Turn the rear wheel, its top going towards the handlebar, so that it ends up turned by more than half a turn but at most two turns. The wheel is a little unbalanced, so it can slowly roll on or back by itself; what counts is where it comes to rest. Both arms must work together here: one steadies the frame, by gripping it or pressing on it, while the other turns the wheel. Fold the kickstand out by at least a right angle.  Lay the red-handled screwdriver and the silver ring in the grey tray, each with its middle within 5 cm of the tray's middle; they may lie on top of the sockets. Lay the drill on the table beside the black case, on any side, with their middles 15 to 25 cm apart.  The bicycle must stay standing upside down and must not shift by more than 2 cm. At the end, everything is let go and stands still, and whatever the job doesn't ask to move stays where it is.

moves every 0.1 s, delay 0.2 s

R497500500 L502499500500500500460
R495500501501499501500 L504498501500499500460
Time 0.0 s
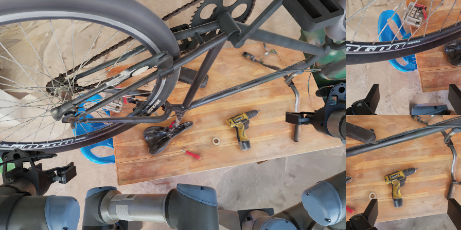C569 R606671317498588548600500505087 L415671277497588548600501505088

R489500502503498502500 L509497501499499500460
R486500502504497503500 L512495502499499500460
R478499503505496504500 L517494502498498500460
R475499504506495504500 L519492503498497499460
R468499505508494506500 L523492504498497499462
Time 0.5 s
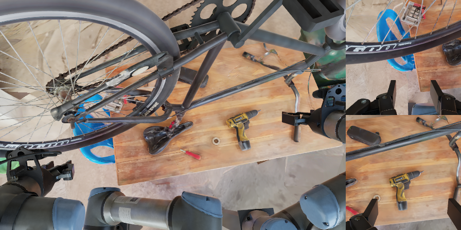C569 R601671318493585552600503508087 L419669277496588546600501507038

R465500505509493506500 L524492504498497499477
R459499505509493508500 L524493506501496502492
R456499506510492508500 L523495508502495503500
R454498506511492508500 L519500510506494506500
R454499507511491508500 L517502511507494507500
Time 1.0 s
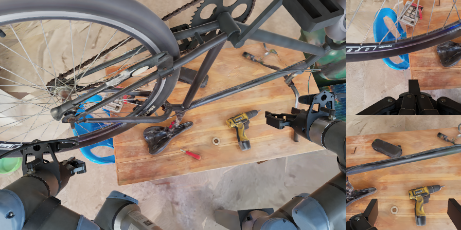C569 R586670320480577560598511519087 L428666280493589545599502512000

R454499506511491508500 L510507513511494510500
R455499506511491508500 L508508515513494512500
R454499506511492508500 L502513516516493515500
R455499507510492508500 L501513517517493516500
R457502509509493507500 L497516517518494517500
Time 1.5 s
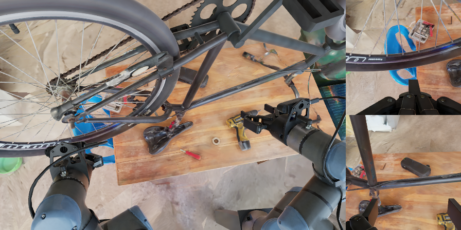C569 R562669322460560569591520536087 L434669286472576558596517524000

R460503511508493506500 L496515517517494516500
R463505513507494505500 L495515516516495516500
R465507515506495504500 L495514516515496516500
R468510517505496503500 L494513514514497516500
R470511520504497503500 L493511513512497515500
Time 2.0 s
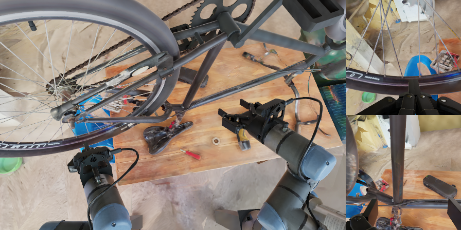C569 R544670327447546571585524548087 L431675294449548571586533539000

R475513521502498502500 L492509511510498514500
R478514522 L492508510509499513500
R482513522 L493507508507500511500
R483512523 L494506507505500509500
R485511521 L495504506503500507500
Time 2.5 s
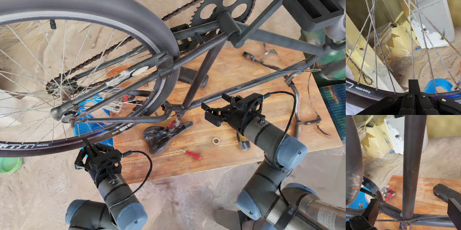C569 R532676336444543571582525551087 L428679299439523576576544548000

R485510520 L495503505503500506500
R486509518 L497502503502500504500
R487509517 L498502502501500503500
R489509515
R490508514
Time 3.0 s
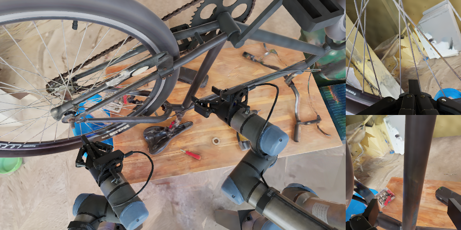C569 R526681344444543571582525551087 L426680300437514577572548550000

R491506512
R492505511
R494504509
R495504508
R496502505
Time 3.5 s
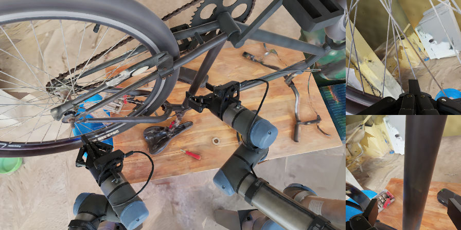C569 R522684349444543571582525551087 L426680301437514577572549550000

R497501504
R499500502
hold
hold
hold
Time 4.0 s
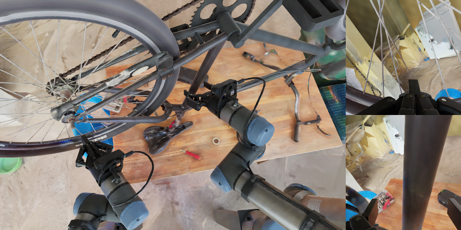C569 R520685351444543571582525551087 L426680301437514577572549550000

R501500501501500500463
R502501502501500500463
R502501501500500500463
R501502500499500500479
R500501500499500500495
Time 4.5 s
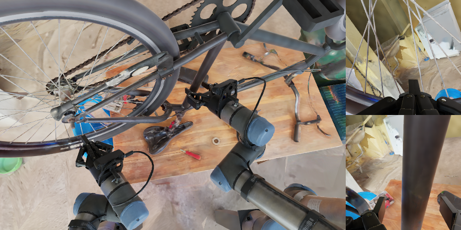C569 R521685351444542571582524551056 L426680301437514577572549550000

hold
hold
hold
hold
hold
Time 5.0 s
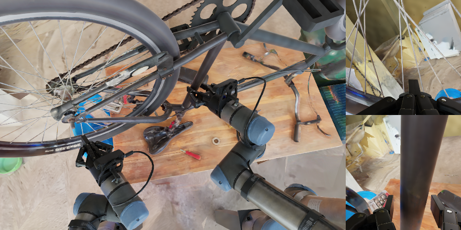C569 R521685351444542571582525551050 L426680301437514577572549550000

hold
R500500500500500500460
R500500500500500500460
R500500500500500500460
R500500500500500500466
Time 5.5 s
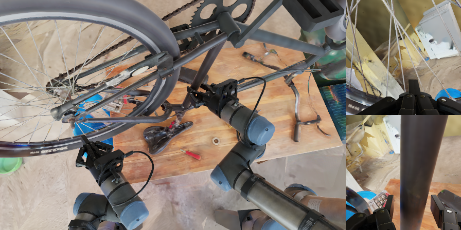C569 R521685351444543571582525551034 L426680301437514576572549550000

R500500500500500500469
R500500500500500500468
R500500500500500500468
hold
hold
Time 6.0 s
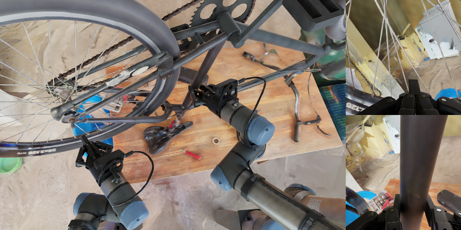C569 R521685351444543571582525551032 L426680301437514576572549550000

hold
hold
hold
hold
hold
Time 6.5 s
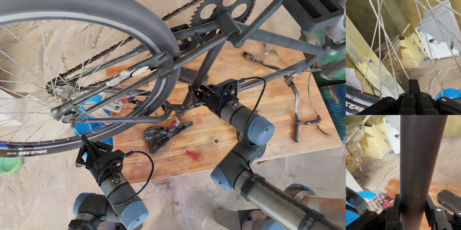C569 R521685351444543571582525551032 L426680301437514576572549550000

hold
hold
hold
hold
hold
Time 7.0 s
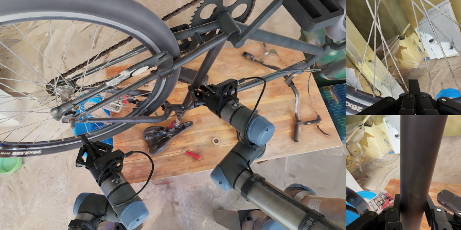C569 R521685351444543571582525551032 L426680301437514576572549550000

hold
L500502502
L499503504
L497504509
L494503511
L492503514
L490502514
L490502514
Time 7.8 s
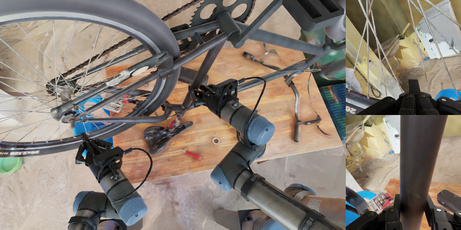C569 R521685351444543571582525551032 L424682304437514576572549550000

L490501513
L493500510
L494500507
L494498502
L492497499
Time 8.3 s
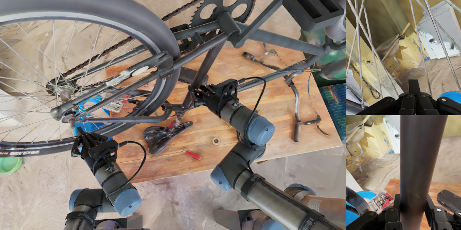C569 R521685351444543571582525551032 L420683309437514576572549550000

L487495495500499499500
L483493494
L475487491498498499500
L471483490497498499500
L465475488496498498500
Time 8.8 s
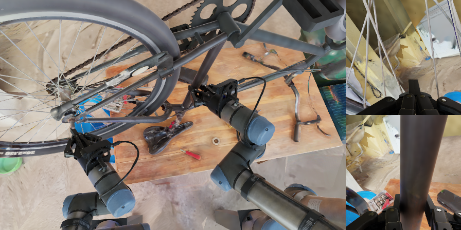C569 R521685351444543571582525551032 L413681307436515576571548550000

L463469487497498498500
L463461487497497498500
L465456488497497498500
L470450491496497498500
L474447492496497498500
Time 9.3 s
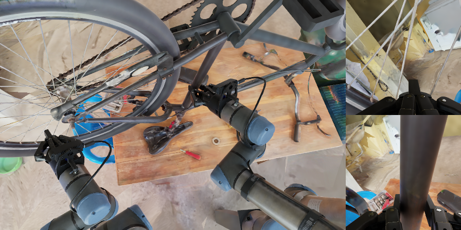C569 R521685351444543571582525551032 L397667301434523572571549550000

L482445495496497498500
L486444496496497498500
L493443499497500498500
L494443501497502498500
L502443503498504498500
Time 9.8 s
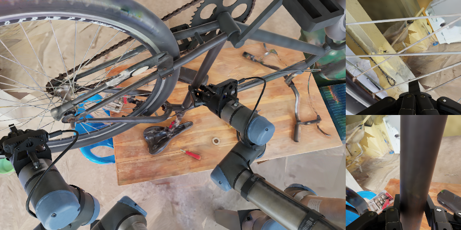C569 R521685351444543571582525551032 L388642299432530567571550550000

L507443505498504498500
L515445508499504498500
L519446510498504498500
L527450512498504499500
L531452513498504499500
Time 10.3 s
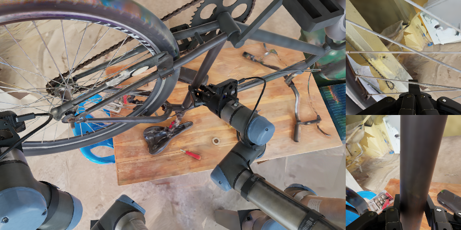C569 R521685351444543571582525551032 L392617301437534570576548544000

L538459516498504498500
L540461517498504498500
L546467519501506498500
L548469519503508499500
L552476520505509499500
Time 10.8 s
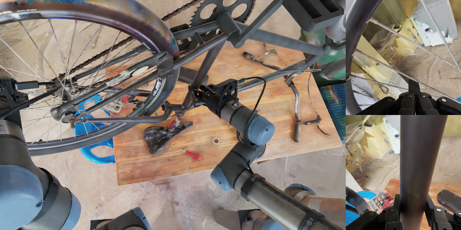C569 R521685351444543571582525551032 L406599308442537573579548538000

L554480520505509499500
L555489520505509498500
L554494519504509498500
L551501518504509498500
L548504516504508499500
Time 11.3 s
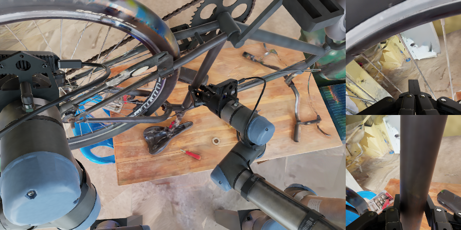C569 R521685351444543571582525551032 L430590318454533582585544530000

L542508514503507499500
L537511513503506499500
L530512510502505498500
L526512508502504498500
L519509506501503499500
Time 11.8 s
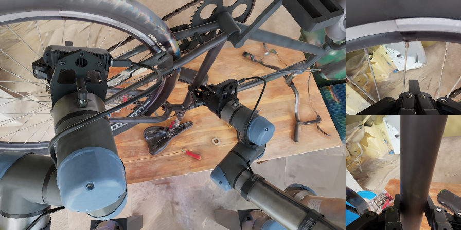C569 R521685351444543571582525551032 L449593326464529589588541522000

L515508505501503500500
L509505503
L506503501
L503502501501501499500
L502501500
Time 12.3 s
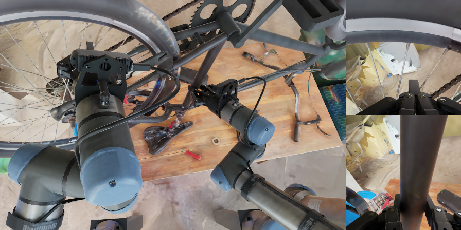C569 R521685351444543571582525551032 L456597328468528591590540519000

L502499496
L503497491
L506494481
L508492473
L511495460505497495500
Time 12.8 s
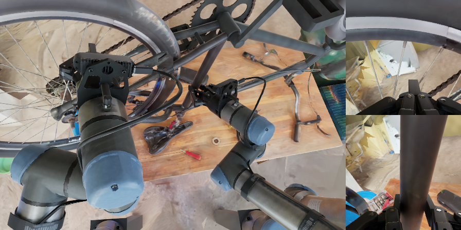C569 R521685351444543571582525551032 L458597326469528591590539519000

L512499451509495491500
L510513450514494485500
L506523455517494482500
L499539471519496480500
L494546483519498481500
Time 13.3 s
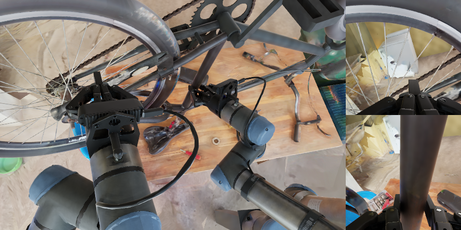C569 R521685351444543571582525551032 L463598309467520592593525528000

L489549495518500484500
L489546499516501486500
L492534501511501490500
L495523501508501493500
L498509500504501497500
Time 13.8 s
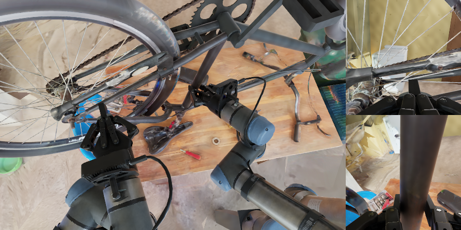C569 R521685351444543571582525551032 L459620303468501595594490532000

L499505501
hold
hold
hold
hold
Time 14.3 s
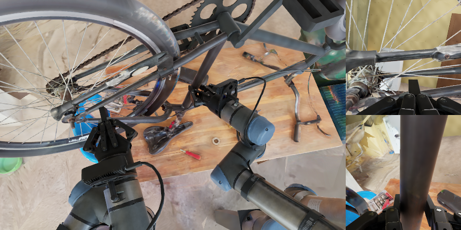C569 R521685351444543571582525551032 L459623303468498595594486531000

L499499502
L498499504
L496499511
L495499515
L494499519
L495499519
L496498515
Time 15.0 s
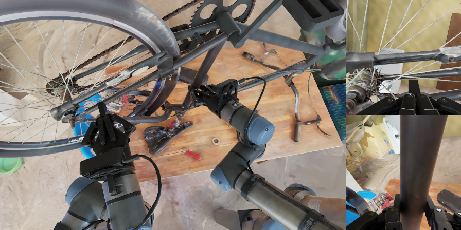C569 R521685351444543571582525551032 L457623307468498595594486531000

L497497510
L497491502
L497487498
L498477493
L498471491501501500500
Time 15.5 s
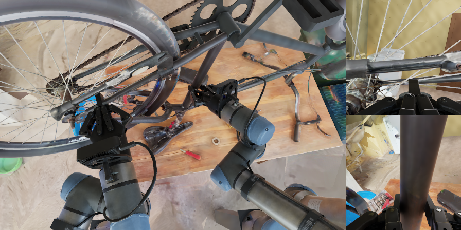C569 R521685351444543571582525551032 L455621312468498595594486531000

L500462490
L502459490501502500500
L506456490501502500500
L509457491501503500500
L513458492
